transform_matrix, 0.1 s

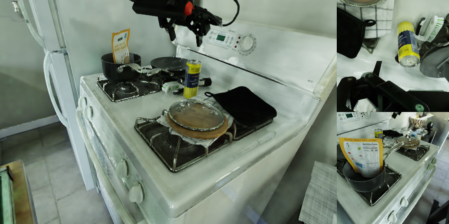R 629 57 234, 48 16 -86, -30 95 1, 88. Camera 222 -372 353, 54 65 -53, 79 -61 5
matrix: -0.826 -0.300 0.477 0.629 -0.252 0.954 0.162 0.057 -0.503 0.014 -0.864 0.234; gripper: 0.088

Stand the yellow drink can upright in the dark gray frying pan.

matrix: -0.816 -0.292 0.500 0.654 -0.242 0.956 0.164 0.064 -0.526 0.013 -0.851 0.240
